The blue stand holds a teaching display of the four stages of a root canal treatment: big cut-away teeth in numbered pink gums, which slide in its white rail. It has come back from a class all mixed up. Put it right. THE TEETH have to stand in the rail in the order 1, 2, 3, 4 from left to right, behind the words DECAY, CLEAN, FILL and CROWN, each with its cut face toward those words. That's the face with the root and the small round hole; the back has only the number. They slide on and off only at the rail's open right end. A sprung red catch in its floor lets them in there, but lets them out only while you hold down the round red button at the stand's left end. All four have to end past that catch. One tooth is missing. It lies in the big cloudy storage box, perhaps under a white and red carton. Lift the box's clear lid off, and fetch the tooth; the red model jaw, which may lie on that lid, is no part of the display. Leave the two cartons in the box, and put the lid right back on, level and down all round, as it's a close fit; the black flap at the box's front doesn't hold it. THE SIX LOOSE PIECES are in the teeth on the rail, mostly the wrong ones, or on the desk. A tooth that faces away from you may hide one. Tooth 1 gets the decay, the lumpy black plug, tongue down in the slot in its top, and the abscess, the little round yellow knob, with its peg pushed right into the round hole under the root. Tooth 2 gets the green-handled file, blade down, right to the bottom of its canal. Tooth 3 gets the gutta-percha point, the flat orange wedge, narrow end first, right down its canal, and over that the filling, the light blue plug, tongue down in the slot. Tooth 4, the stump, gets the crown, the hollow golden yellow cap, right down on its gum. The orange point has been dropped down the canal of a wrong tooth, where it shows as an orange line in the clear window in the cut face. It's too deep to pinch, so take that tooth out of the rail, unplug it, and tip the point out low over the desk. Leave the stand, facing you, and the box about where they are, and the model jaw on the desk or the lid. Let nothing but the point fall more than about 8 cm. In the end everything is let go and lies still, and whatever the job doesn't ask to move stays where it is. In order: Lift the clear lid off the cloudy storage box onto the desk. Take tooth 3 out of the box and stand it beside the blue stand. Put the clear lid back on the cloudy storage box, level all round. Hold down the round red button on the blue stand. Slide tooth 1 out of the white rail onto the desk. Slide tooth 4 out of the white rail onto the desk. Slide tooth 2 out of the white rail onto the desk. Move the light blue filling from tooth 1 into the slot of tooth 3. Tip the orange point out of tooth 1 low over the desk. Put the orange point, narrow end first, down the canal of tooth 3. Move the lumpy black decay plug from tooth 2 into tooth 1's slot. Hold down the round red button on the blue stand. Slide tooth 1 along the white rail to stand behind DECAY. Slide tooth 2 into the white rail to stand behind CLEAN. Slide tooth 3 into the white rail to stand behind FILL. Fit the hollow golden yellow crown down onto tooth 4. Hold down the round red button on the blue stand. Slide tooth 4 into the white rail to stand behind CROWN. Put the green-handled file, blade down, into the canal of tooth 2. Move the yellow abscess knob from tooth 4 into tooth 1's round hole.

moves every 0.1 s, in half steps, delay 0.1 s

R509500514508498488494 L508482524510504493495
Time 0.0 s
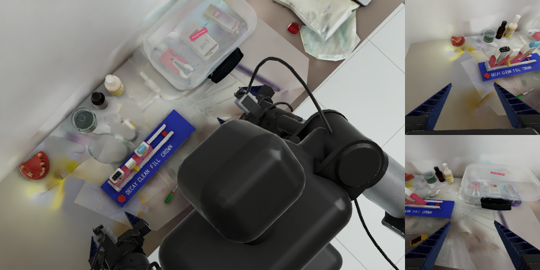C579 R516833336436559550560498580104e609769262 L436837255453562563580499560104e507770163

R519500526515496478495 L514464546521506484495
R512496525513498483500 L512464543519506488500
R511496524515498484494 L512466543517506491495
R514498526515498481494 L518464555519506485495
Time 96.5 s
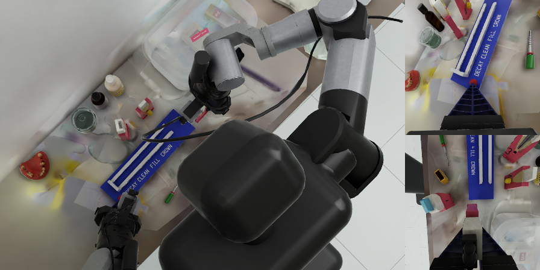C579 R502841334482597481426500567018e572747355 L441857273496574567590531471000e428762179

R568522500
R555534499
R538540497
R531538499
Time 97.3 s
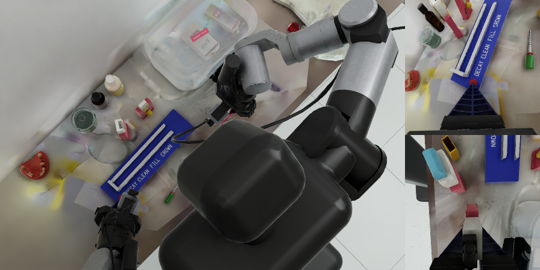C579 R517853335483597481426500567018e582748352 L441857273496574567590531471000e428762179

R503514500
R503516497
R501514499
R503512497
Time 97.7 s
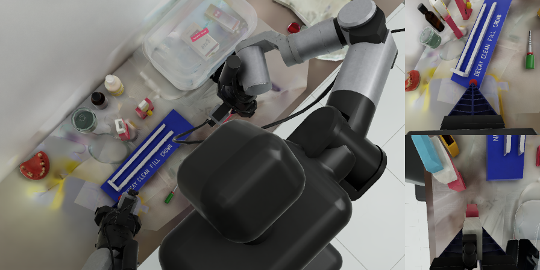C579 R517855335482597481426500567018e582749351 L441857273496574567590531471000e428762179

R504512498
R503510497
R500508497
R500508497
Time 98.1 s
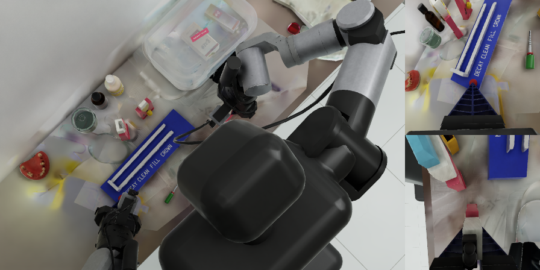C579 R517857335483597481426500567018e582750351 L441857273496574567590531471000e428762179

R501506499500502500519
R501504499500500500519
R503502497499500499512
hold
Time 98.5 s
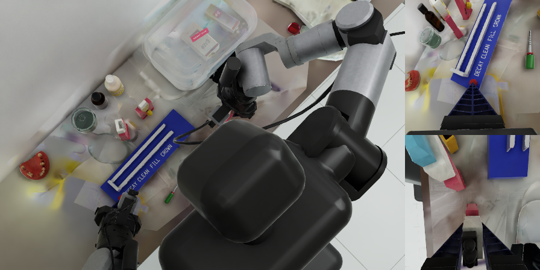C579 R517857335483597481426500568036e582750351 L441857273496574567590531471000e428761179

hold
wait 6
R504472504 L500480497
R509446511 L500458497
R509436519502502504500 L516450509499500499514
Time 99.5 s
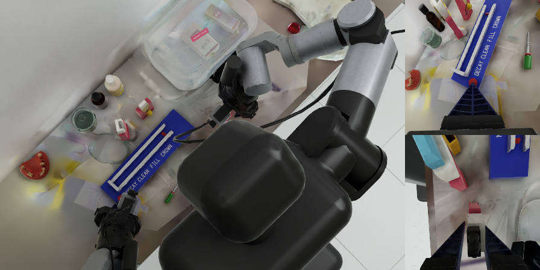C579 R519852336483597480427501568036e584746351 L441854272496575566591530471000e427760179

R512440517503506506500 L532448524497502497506
R516456512505514510505 L549456535496504496505
R519472509503520514505 L557466539493504496500
R523482505503520511500 L561470540493504496500
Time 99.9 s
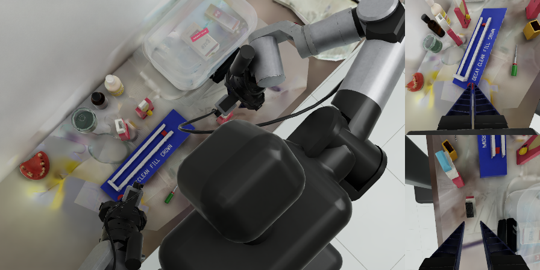C579 R522843339475596485434494575040e591736350 L449847276498579561592526469009e424759184

R521480503503520511500 L558470540494504497507
R521478498501520514500 L560470542494502495507
R524480498502518513500 L558470540494502495500
R524482489502518513508 L557470539494504497507e512546558
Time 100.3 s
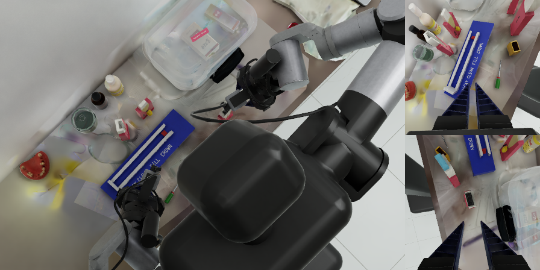C579 R526838341463593493448485584042e598727346 L463842284502584555592520467017e424768197

R522484479501520514508 L559472539493504496507e518548563
R520486475499520513500 L555470540494502495500
R514492470498518514505 L553470543494502497507
R510496466498518514500 L557470542494502497507
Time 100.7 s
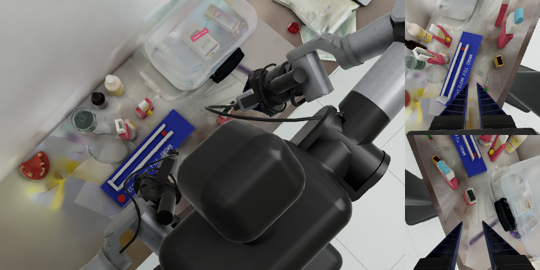C579 R529836338454589500462480590050e602722343 L473838289505587549592515464025e427775209

R511498464499518513500 L552472540494500497500
R506500464498516514500 L551474539493500496506
R503506462496518516500 L554474539493502496505
R501506463496518516500 L551474539494500497500
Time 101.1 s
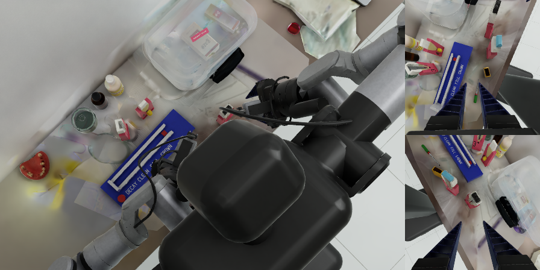C579 R529836332444583506476477594052e607725339 L486834296508590543592510463033e434780226

R500508465496518516507 L551474539493500496500
R499510466496518516507 L554474539493502496500
R499512469496518516500 L551474539493500496500
R499514472496518516505e542550440 L552474538491500497500e529474581
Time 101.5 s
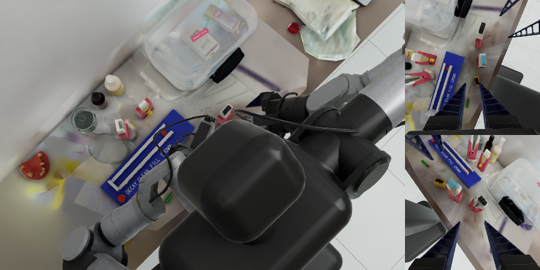C579 R528837325435575512491477597058e613733332 L497829303511592536592504462033e441780242

R496516472495518517505e543554428 L552474540491500497500e526462584
R498514476496518516500 L545478537494502497500
R496520472494520519500 L523486522
R489522465494522524500 L506492511e490470526
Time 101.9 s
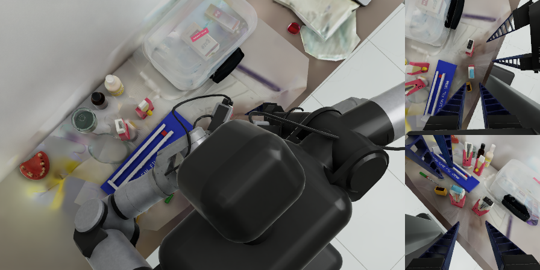C579 R525840319426564521510480597063e621745313 L507826308514594531592499461033e446775254

R492528465492522526500 L502496507e480462525
R493528472491520524500 L495496509
R504524484495514512500 L496496504
R499522483495512512500 L497498503e485470516
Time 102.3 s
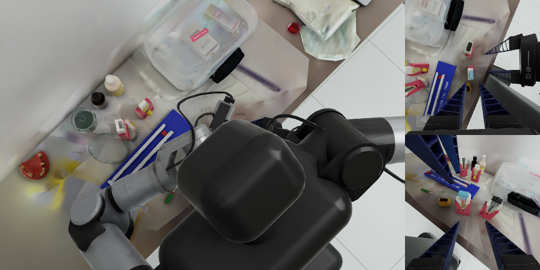C579 R523844314420554527523486596063e623755296 L507825308513594531592500461033e444771257

R492518479495512517500 L499496504e482462519
R491520478495510517500 L497494506
R494512486496506510500
R495510490499504507500
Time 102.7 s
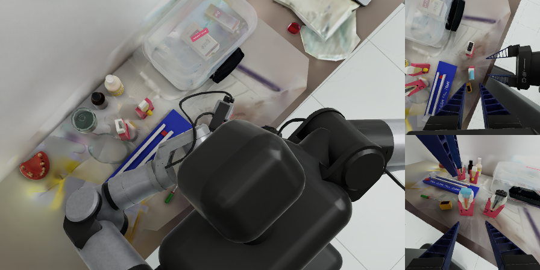C579 R522847310417546532532493594063e621760295 L506825309513594532592500461033e442767259

R493508493497504509500 Le487464517
R494510489497504509500 Le487462517
R494508492497504509500 L494500503
R497510492496504507500
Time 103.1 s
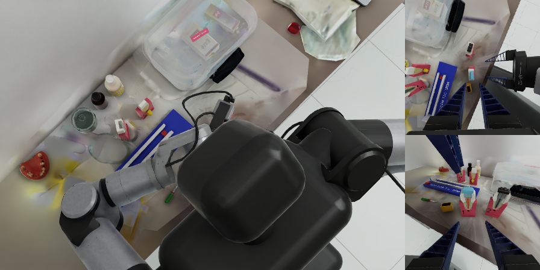C579 R520849309415541534536497593063e619764295 L507825309513594532592500461033e441764260

R495508493497504506500
R495506493497504506500 Le495476512
R496504496 Le495476512
R499504499
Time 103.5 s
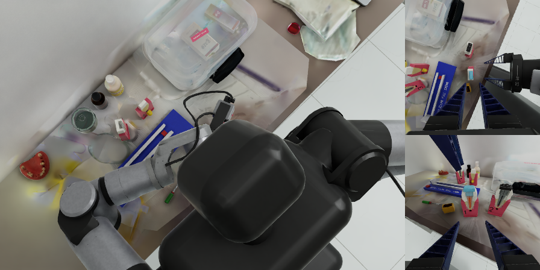C579 R519850308415538536538500592063e617766294 L507825309513594532592500461033e441763261

hold
hold
hold
hold
